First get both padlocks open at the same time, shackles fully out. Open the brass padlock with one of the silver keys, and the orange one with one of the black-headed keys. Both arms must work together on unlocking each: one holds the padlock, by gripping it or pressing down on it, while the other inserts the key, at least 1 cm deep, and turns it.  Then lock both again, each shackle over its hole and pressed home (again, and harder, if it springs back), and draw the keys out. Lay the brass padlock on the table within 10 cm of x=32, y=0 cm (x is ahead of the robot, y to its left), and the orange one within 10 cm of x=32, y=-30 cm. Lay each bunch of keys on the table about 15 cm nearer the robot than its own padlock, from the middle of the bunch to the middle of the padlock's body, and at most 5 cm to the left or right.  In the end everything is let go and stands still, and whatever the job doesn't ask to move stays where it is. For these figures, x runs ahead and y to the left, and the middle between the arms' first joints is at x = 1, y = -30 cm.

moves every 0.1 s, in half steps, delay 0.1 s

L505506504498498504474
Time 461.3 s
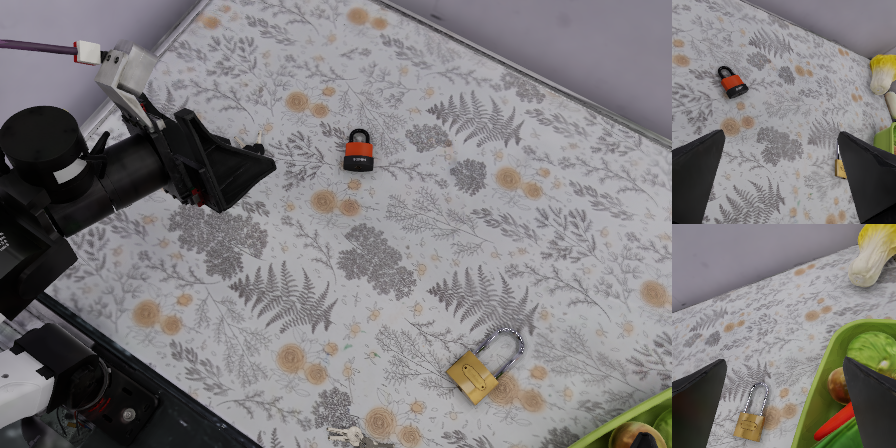C570 R572630241558507581576533444093 L470633321575524562562444446091

L511514510495496508474
L526532522490490518481
L539544532488486526500
L557552549486478537500
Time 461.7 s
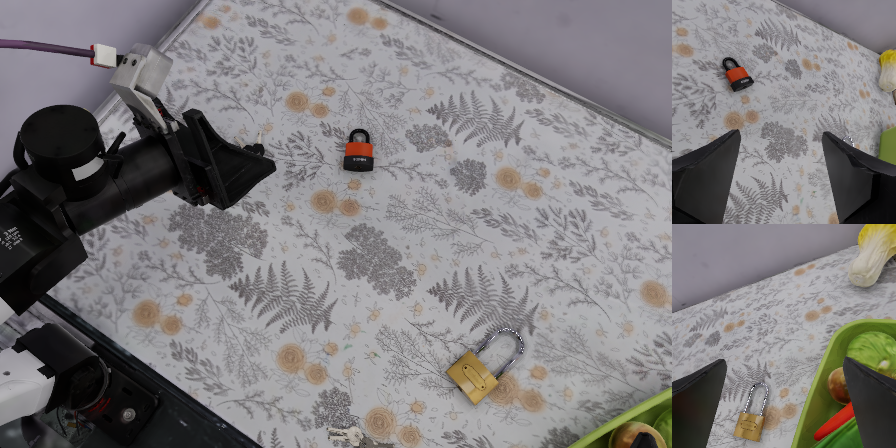C570 R572630241558507581576533444093 L474640322572534561567445450068

L563554564486472545500
L567558576485466550500
L564568578484462553500
L560572578482460554500
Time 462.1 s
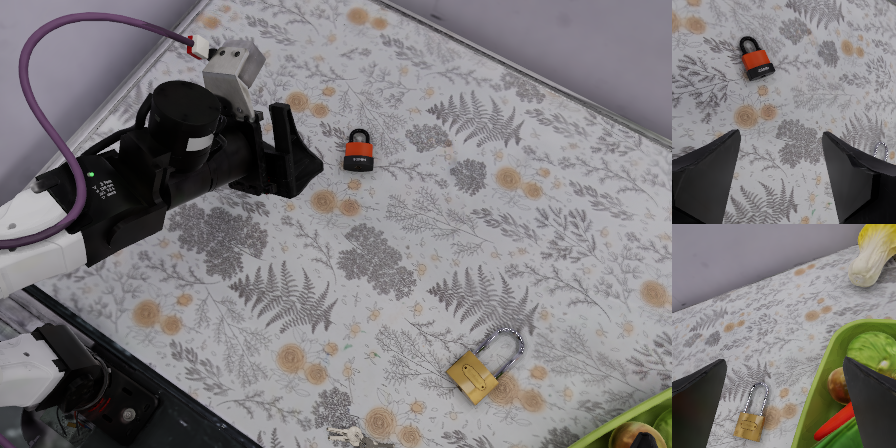C570 R572630241558507581576533444093 L486652330555557561584460462068

L556576573482460557500
L555576571482460557500
L554578565480460558500
L537582550481466552500
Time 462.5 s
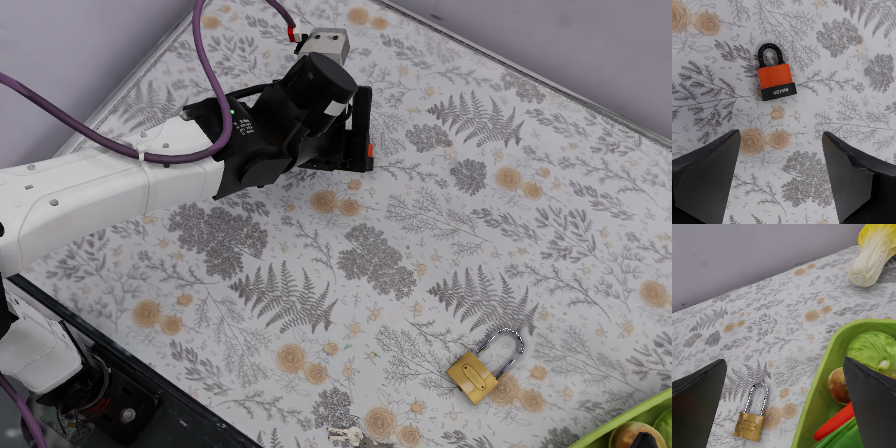C570 R572630241558507581576533444093 L501668343524576560597484481068

L520582535484470546500
L493568514488478534500
L483546504495484522500
L484516501500490512500
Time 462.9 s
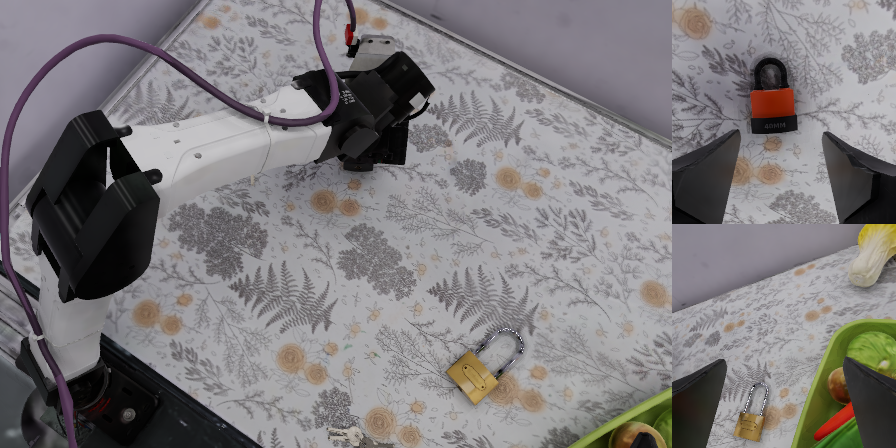C570 R572630241558507581576533444093 L503680346507583555599498490068

L492494505504492507500
L496492505505494504500
L495492503505496504500
L498492504505496504500
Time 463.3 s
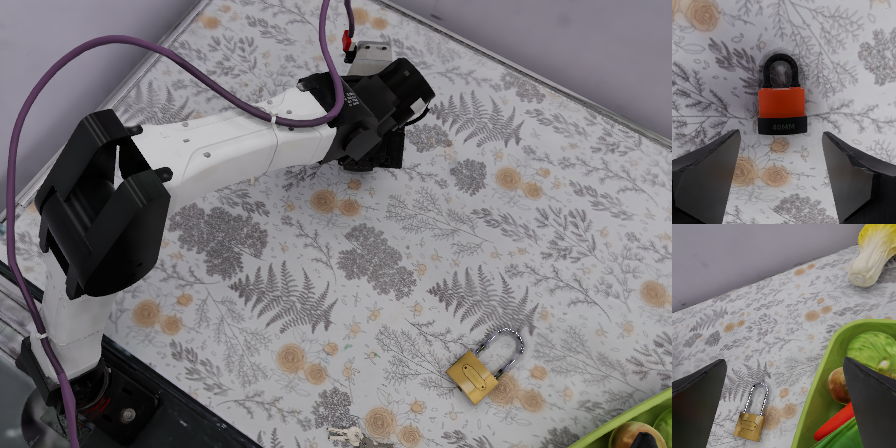C570 R572630241558507581576533444093 L502680346505583555600499491068

L498492504505496504500
L499492503
L499494503
L499496503
